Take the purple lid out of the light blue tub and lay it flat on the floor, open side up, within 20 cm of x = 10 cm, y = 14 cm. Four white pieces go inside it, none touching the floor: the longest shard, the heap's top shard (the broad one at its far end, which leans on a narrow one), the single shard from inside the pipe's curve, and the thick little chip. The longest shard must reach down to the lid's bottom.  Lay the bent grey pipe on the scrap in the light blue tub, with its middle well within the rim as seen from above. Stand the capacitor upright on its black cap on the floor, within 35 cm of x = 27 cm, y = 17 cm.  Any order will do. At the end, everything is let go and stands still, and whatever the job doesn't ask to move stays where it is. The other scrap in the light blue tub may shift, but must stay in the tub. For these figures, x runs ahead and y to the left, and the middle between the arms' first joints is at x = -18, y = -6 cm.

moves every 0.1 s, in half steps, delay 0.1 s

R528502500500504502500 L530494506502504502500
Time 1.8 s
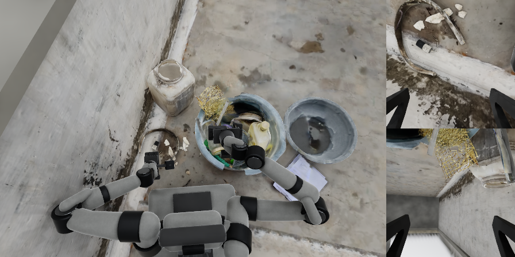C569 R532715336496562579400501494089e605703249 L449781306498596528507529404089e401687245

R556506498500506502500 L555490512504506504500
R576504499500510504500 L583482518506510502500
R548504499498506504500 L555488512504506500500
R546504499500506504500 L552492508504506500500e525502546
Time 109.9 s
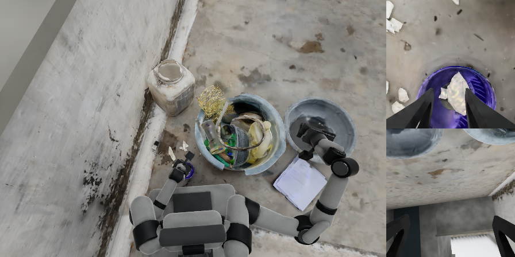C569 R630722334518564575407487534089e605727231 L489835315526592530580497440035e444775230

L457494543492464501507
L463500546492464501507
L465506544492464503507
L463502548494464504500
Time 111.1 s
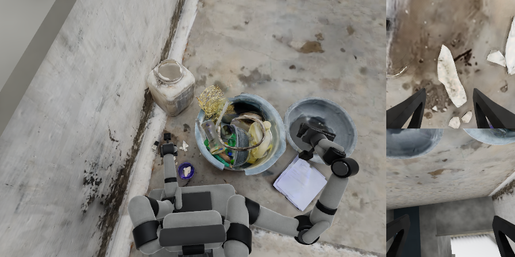C569 R630722334518564575407487534089e605727231 L463838340500597523599498511052e473772254

L497520510500488502500
L498524504498490502500
L498518504498492502500
L498512506500494502500
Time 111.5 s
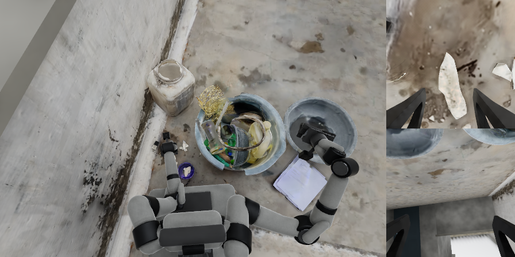C569 R630722334518564575407487534089e605727231 L462843341498598521598498519052e477769258

L495506510
L495506508500496502500
L496510504498494504500
L498508506500494504500
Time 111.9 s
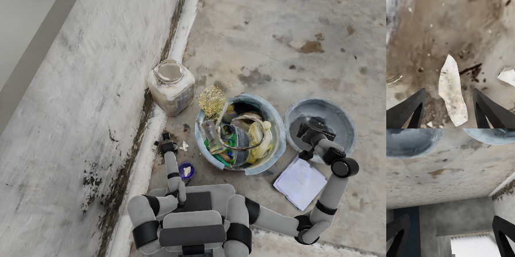C569 R630722334518564575407487534089e605727231 L461846341496598520597499522052e478768260

L499504508
L498500506
L498496504
L498494504
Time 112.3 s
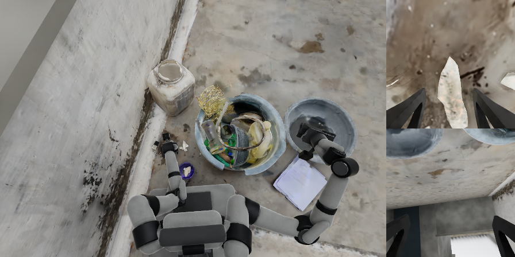C569 R630722334518564575407487534089e605727231 L461847342496598520597499524052e479767262

L498496504
L498496504
L498496504
L500496502
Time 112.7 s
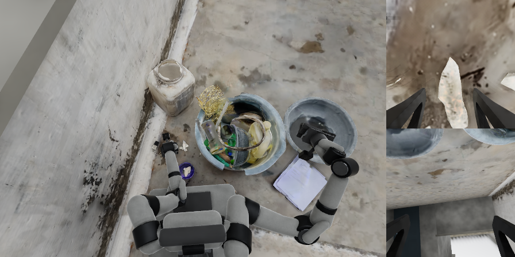C569 R630722334518564575407487534089e605727231 L461847342495598520597500524052e479767262

L500498502
hold
L500504502
L500508504
L500512504
L500516500
L502512498
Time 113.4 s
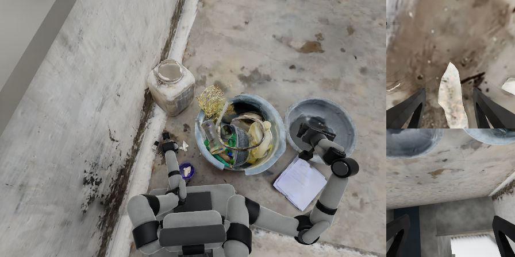C569 R630722334518564575407487534089e605727231 L461848343494598521597501524052e479766263

L502510498
L502508498
L502508496
L502504498500502498495
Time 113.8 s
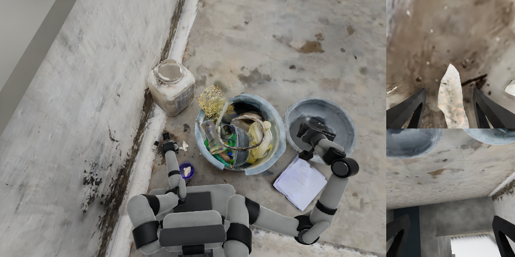C569 R630722334518564575407487534089e605727231 L461849343494598521597501524052e479766264

L502504498498502498495
L500504496498500498495
L502502498500500498495
L500504496500500498495
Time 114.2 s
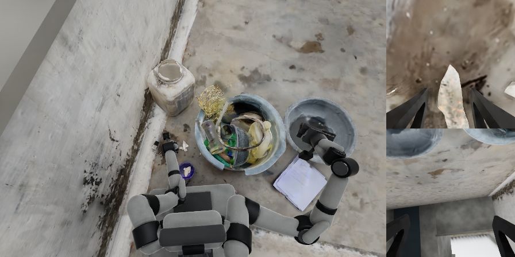C569 R630722334518564575407487534089e605727231 L461849343494598521597501523046e478766264

L500502496500500500495
L500502498500500500495
L500500498500500500495
L500498502500500500495
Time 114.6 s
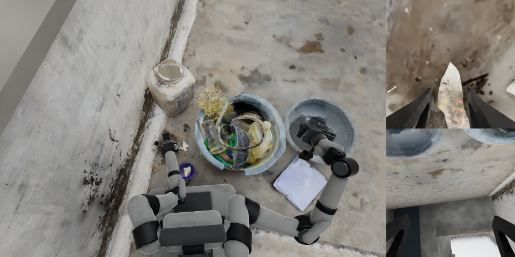C569 R630722334518564575407487534089e605727231 L461850343494598520597501523037e478766264

L498498502500500500495
L500498502500500500495
L500500500500500500495
L500500500500500500495
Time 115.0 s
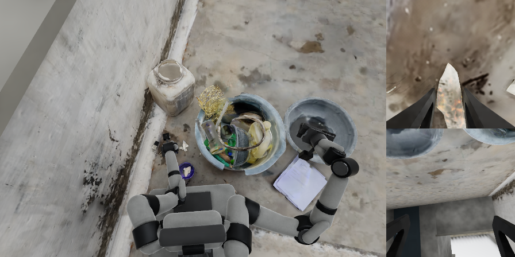C569 R630722334518564575407487534089e605727231 L461850343494598520597501523030e478766264

L500500500500500500495
L500500500500500500495
L500500500500500500495
L500500500500500500508
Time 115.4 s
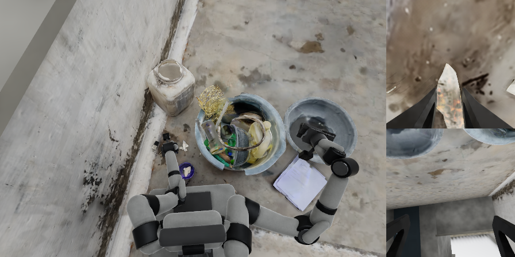C569 R630722334518564575407487534089e605727231 L461850343494598520597501523028e478766263

L500494498
L500486498
L502470498
L504462496
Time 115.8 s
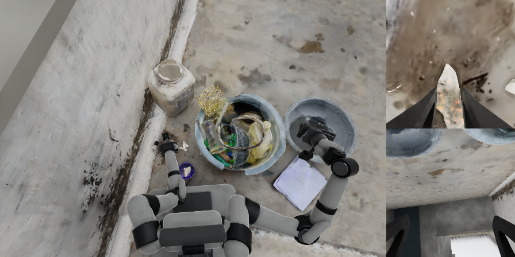C569 R630722334518564575407487534089e605727231 L461847343494598521597501524028e479766263

L502476496
L500494496
L502504494
L502502498
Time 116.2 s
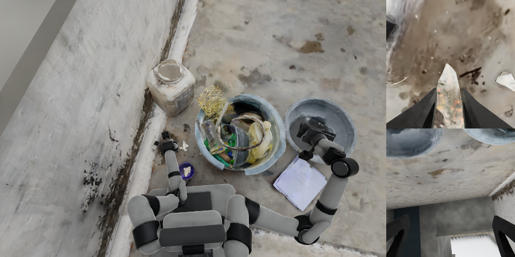C569 R630722334518564575407487534089e605727231 L461843342495598521597500524028e479767261

hold
hold
L509470491502510500500
L515442483504520498500
L515456479506528498500
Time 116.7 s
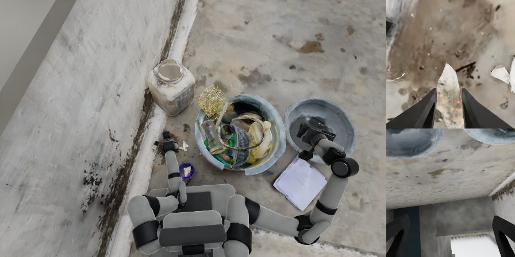C569 R630722334518564575407487534089e605727231 L463839342497597522598499519028e477769258

L510486471506534500500
L514502465506538500500
L514502469506538500500
L516498475508538499500
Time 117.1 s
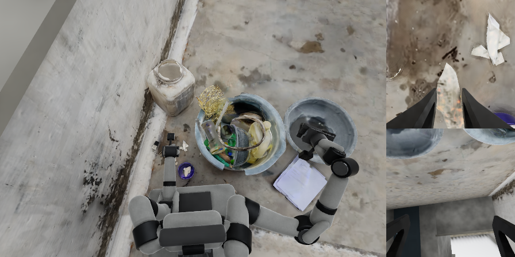C569 R630722334518564575407487534089e605727231 L467834337503596528600499494028e466774249

L518496477508538499500
L517492481510536499500
L519492481510538499500
L519490483510538499500
